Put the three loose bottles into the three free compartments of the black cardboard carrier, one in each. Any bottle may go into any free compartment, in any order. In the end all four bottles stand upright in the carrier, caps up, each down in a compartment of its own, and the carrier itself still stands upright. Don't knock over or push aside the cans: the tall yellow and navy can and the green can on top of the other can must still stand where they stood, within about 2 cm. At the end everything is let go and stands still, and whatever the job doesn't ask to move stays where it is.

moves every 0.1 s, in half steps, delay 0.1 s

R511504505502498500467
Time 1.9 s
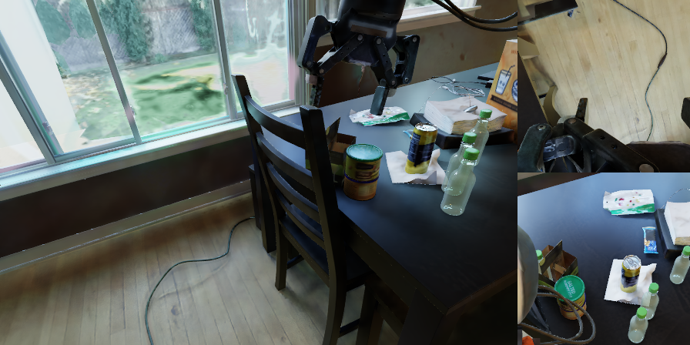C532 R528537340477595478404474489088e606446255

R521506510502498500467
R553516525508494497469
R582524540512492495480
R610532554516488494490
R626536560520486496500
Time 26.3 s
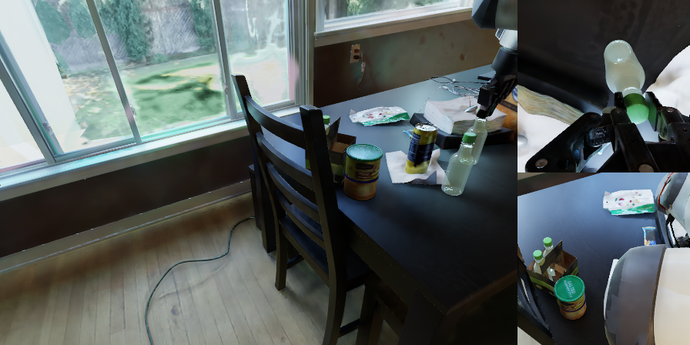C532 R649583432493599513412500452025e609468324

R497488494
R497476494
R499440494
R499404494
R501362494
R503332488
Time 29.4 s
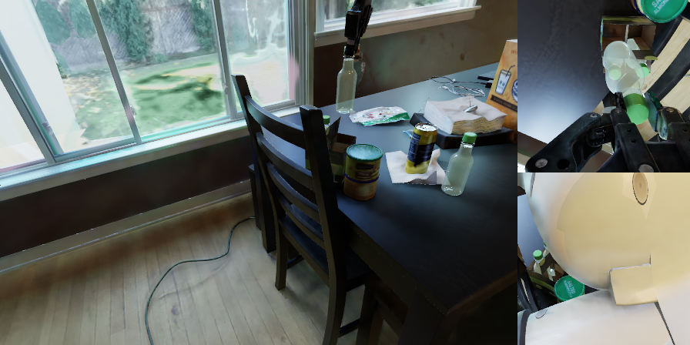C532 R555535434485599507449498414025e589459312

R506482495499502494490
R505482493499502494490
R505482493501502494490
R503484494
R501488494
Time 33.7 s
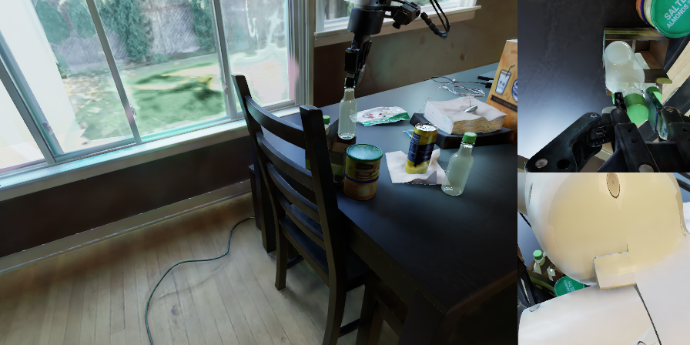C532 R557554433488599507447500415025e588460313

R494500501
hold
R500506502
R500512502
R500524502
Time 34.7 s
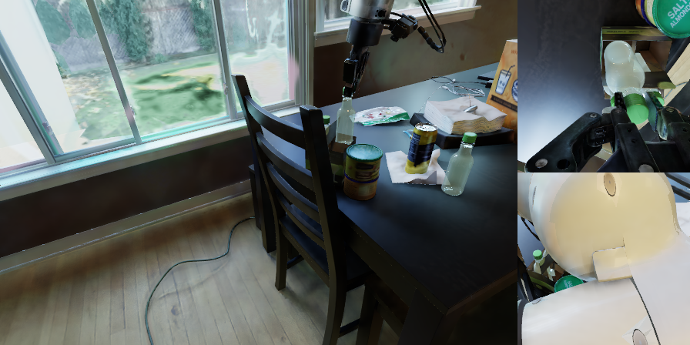C532 R556561433486599507447498415025e588462315

R500562502
R500554502
R498544502
R498540500
R498532500
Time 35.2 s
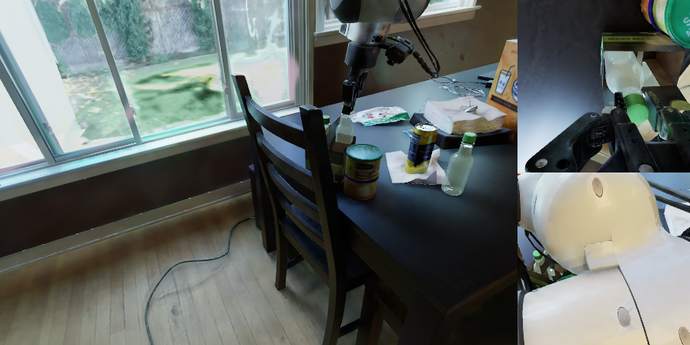C532 R556573433486599507447498415025e587465319

R498530500
R498526500
R500524502
R500522502
R500516502
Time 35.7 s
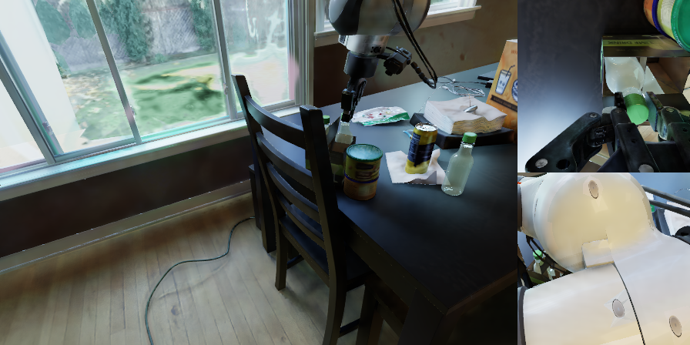C532 R556578433486599507447498415025e586466320

R498516500
R498516500
R498516500
R498514500
R498510500
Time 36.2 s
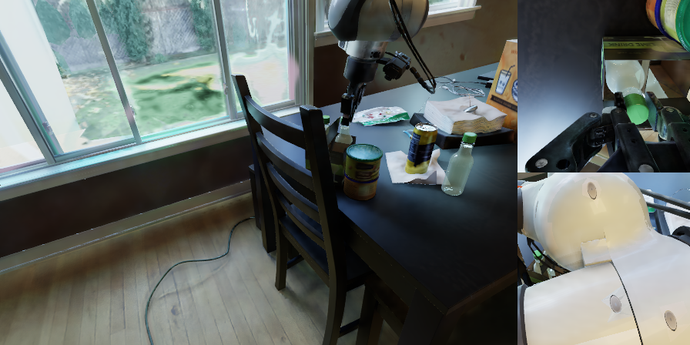C532 R556581433486599507447498415025e586467321

R498506500
hold
hold
hold
R500502500500500500516
R500500500500500500516
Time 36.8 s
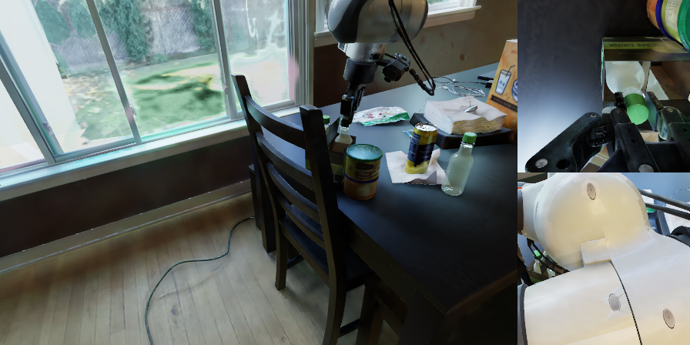C532 R556582433486599507447498415025e586467322

R500500500500500500516
R500500498498500500508
R502488498
R502474498
R506438495
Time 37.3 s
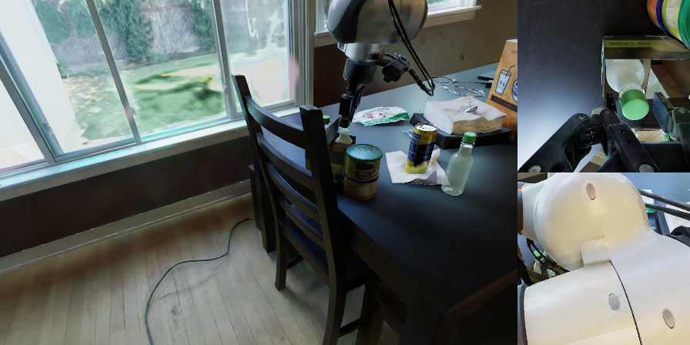C532 R556581433486599507447499415041e586467321

R507404493
R541392470496508498514
R575394448496516496514
R613430425493526495512
R635464404493530495500
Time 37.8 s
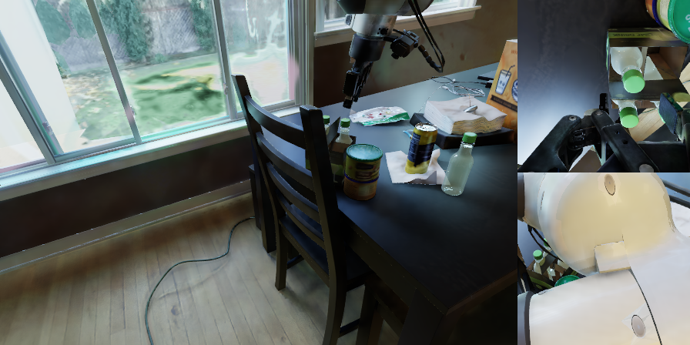C532 R560567434484598510444499417054e589462316

R646488393491534495500
R646498389493534495500
R642498394497536494500
R639496396499536494500
R635496396499536494500
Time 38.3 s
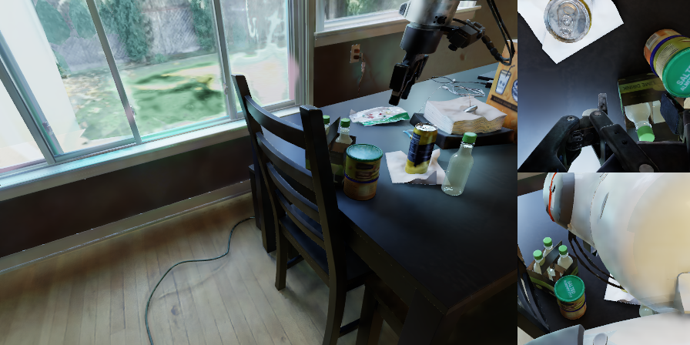C532 R586564420487599510429498429055e596453303

R635494398499536494500
R631496401500534496500
R627498405500534496500
R603512420500528496500
R582528434500524496500
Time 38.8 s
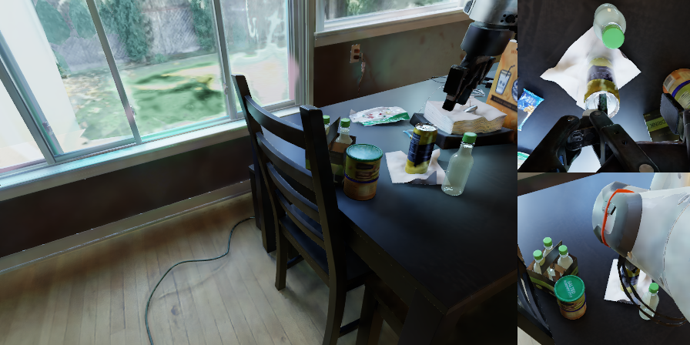C532 R612564405490599512416498445055e602448291

R548534455500516496500
R523534472500512496500
R508522483500508496500
R503510490500506496500
R503504494
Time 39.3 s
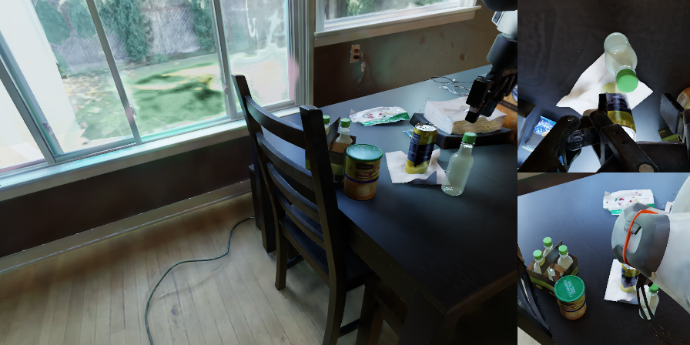C532 R620569398492599513413499451055e604448288

R502502496
R502500496
R502502496
R502500496
R500500496
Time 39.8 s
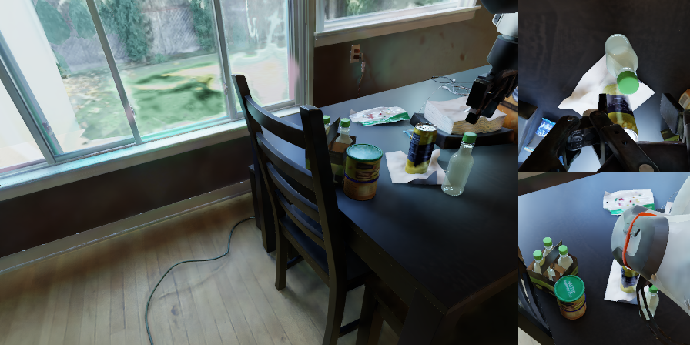C532 R620570398493599513412500453055e604448288

hold
hold
hold
hold
hold
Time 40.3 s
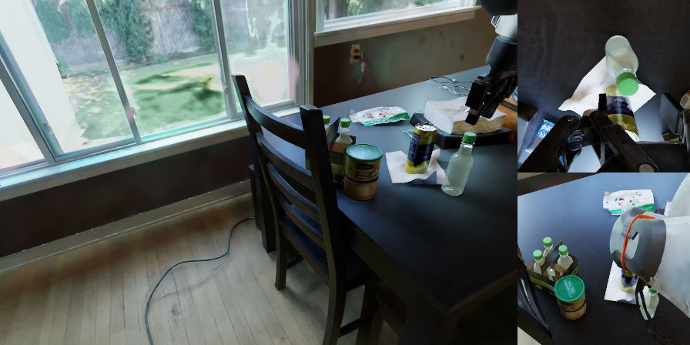C532 R620570398494599512412500453055e604448288

hold
hold
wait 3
R500512502
R500522502
R498540504
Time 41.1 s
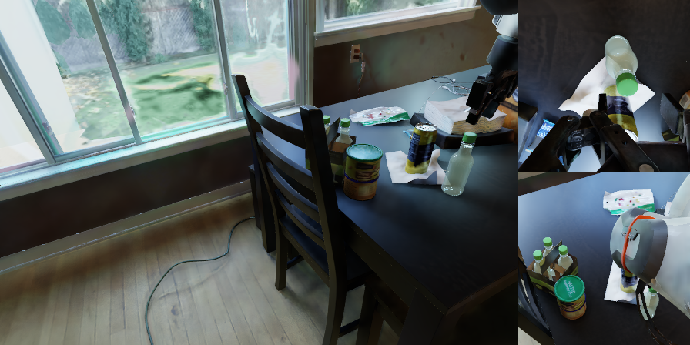C532 R620570397494599513412500453055e604448288

R497556508
R497564512
R496566517
R496556518
R496546518
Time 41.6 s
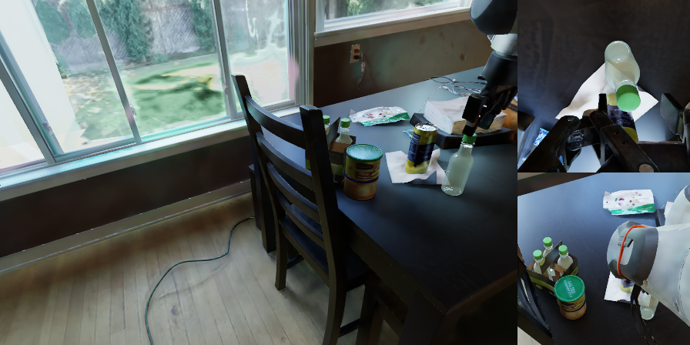C532 R620577397495599512411501454055e604449292

R496534517
R496526517
R495518515
R495514515
R495512515
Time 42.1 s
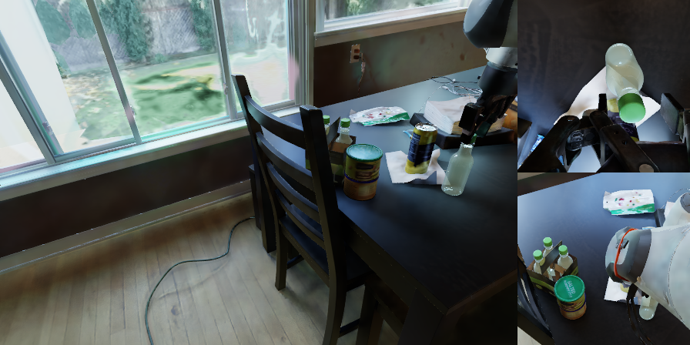C532 R620582397495599512411501454055e603450295

R495512515
R495512515500498504460
R499510512500498502460
R501508512500498502460
R505504510500498500460
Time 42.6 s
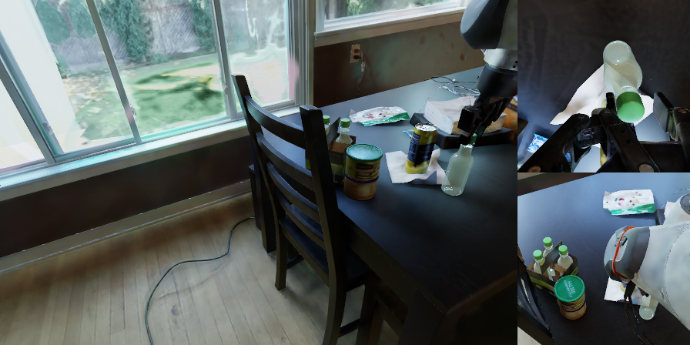C532 R619583398493599513412500453037e603450296

R505500506500500500469
R504500502498500500475
R502500500498500500475
R502500498498500500475
hold
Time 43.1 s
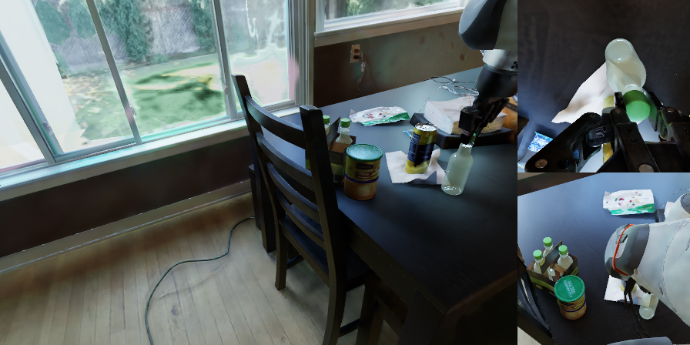C532 R619583400493599513412500453026e603451298

R502500496
R500500496
R500498496
R500486496
R500472496
R502434498
R502396498
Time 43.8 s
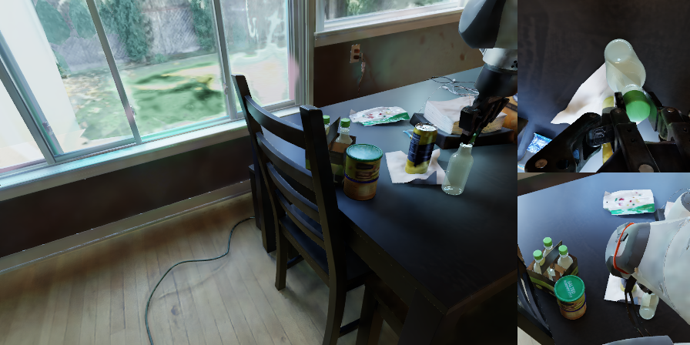C532 R619583400493599512412499452026e603451297

R500354496
R499326492
R495314488
R492314485
R469328491502498500490
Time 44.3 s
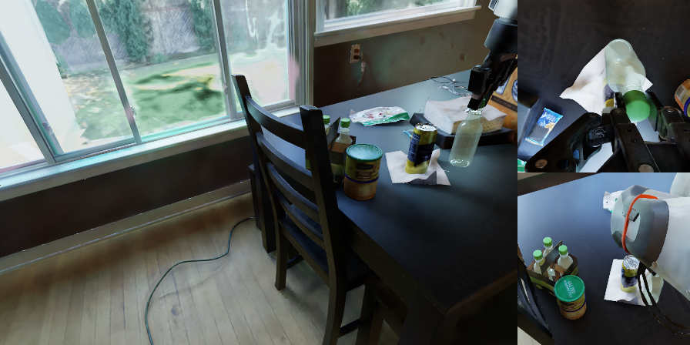C532 R619560401493599511413499451026e604447287

R448342499502492500490
R407376515502486498490
R378406526502480498490
R359444536500476496490
R351470541500474496490
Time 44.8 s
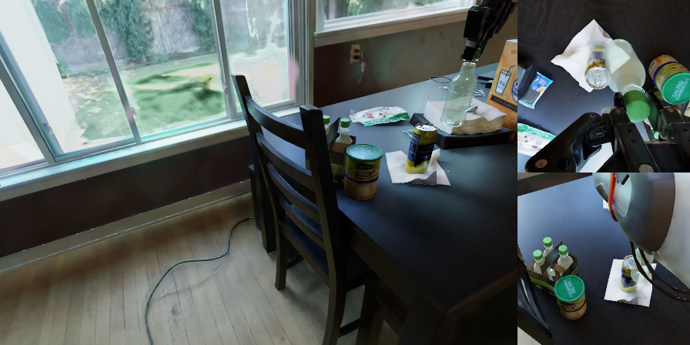C532 R606535404491599512418499443026e604446279

R352488547500472498490
R352496551498472498490
R352496553498472500490
R351494555498472500490
R351490555500470500490
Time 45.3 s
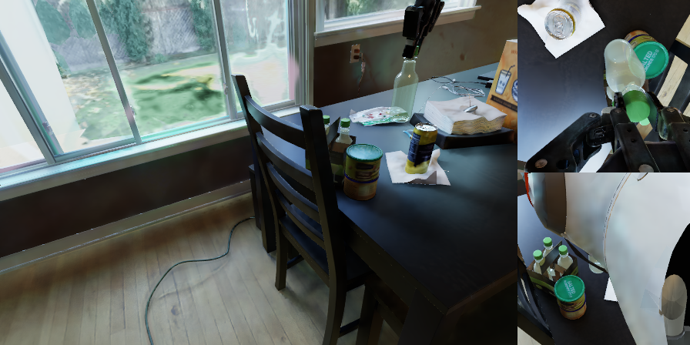C532 R578534411490599510430500428026e599447287

R352488553500470500490
R370488547500474502490
R388488543500476502490
R421488534500484502490
R444486526500488500490
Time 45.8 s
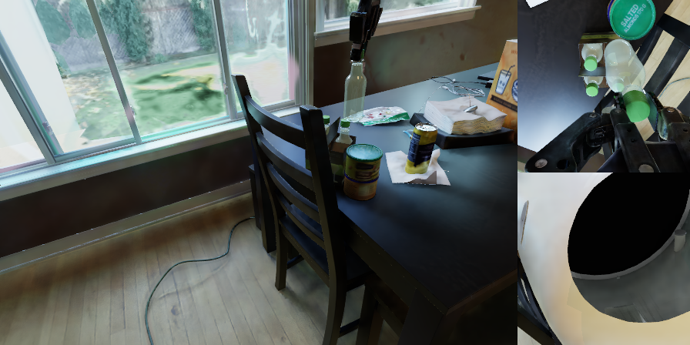C532 R553535419488599508444500417026e592451298

R470484517500494500490
R483482510
R488482503
R492482501
R492484499
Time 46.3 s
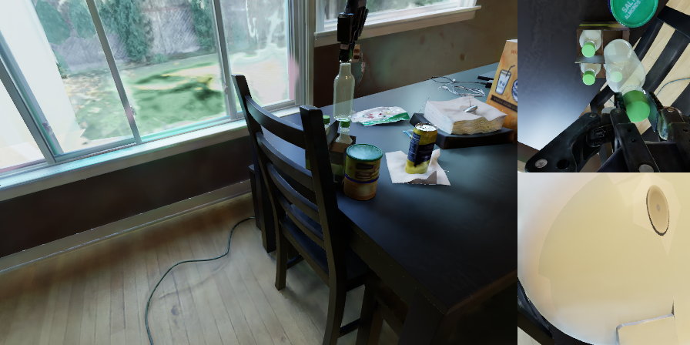C532 R549535421488599507447500415026e590453302

R492486499
R496490498
R498496498
R502498498
hold
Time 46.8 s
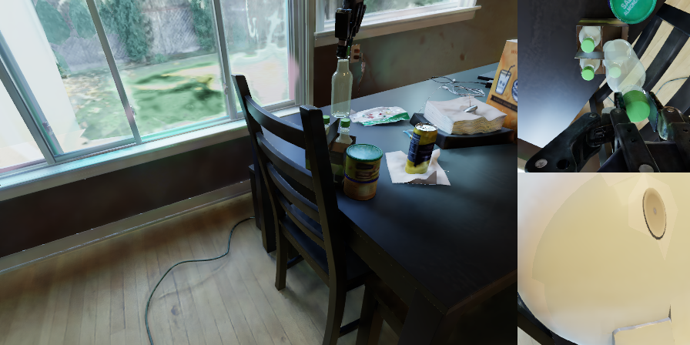C532 R548533422488599507447500415026e589453302

hold
hold
hold
hold
hold
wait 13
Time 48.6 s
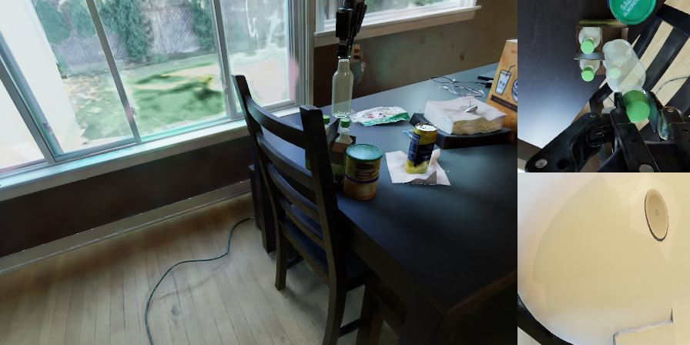C532 R548533421488599507447500415026e589453302

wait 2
R500510502
R500520502
R500542502500498502490
R499560506
R497576510
R497586514
R496586518504496504490
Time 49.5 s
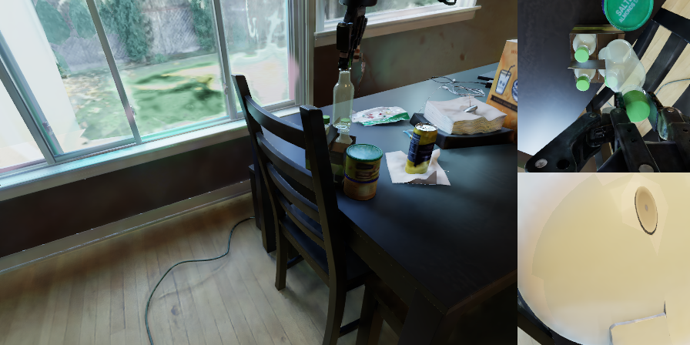C532 R549541419488599505446498416026e589454302

R494582519504496504490
R494564519504496502490
R496548518504496502490
R494528521504494502490
R494516521506494501490
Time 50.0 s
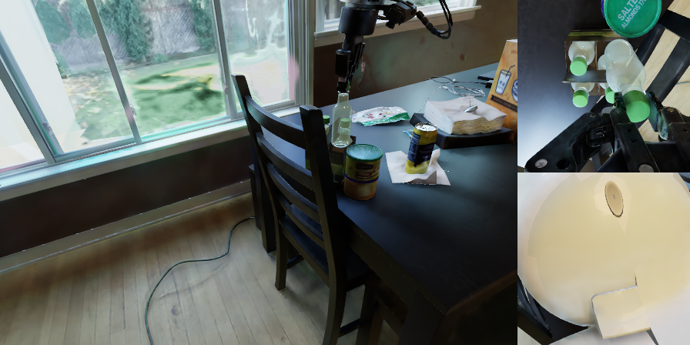C532 R549553419488599504446497416026e588455305

R494508519506494501490
R494506519506496501490
R494508517504496502490
R494508517504496502490
R495508515504496502490
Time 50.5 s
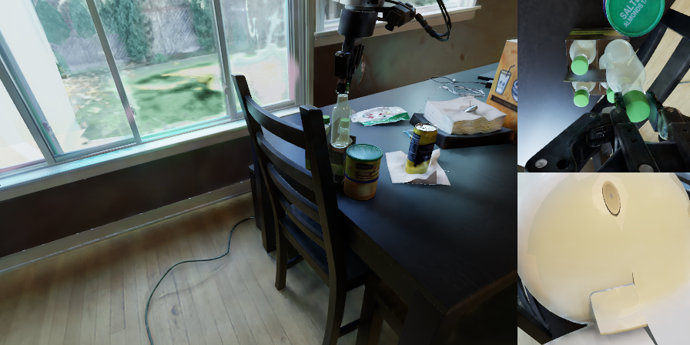C532 R548553420488599505446498416026e588455305

R497508512
R499510508
R500514504
R500522502
R502530502
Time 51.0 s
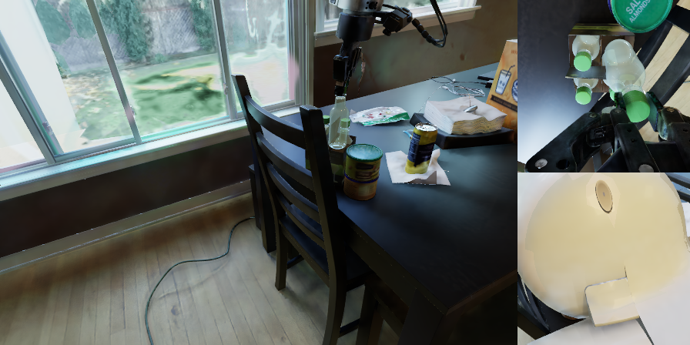C532 R548555421487599507448499415026e588456306

R502546500
R502558500
R502572498
R502576498
R502558498
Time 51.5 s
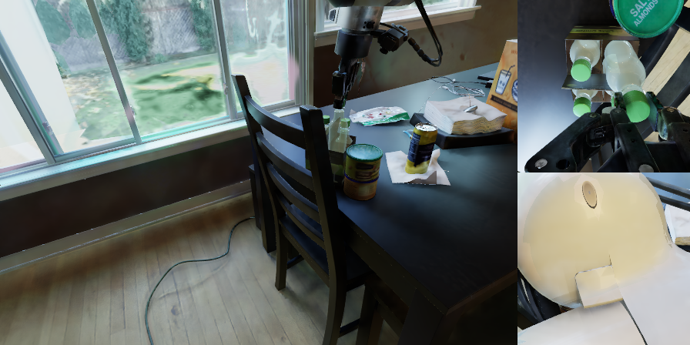C532 R548565422487599507448499415026e586458309

R502550500
R502542500
R502538500
R502528498
R502524498
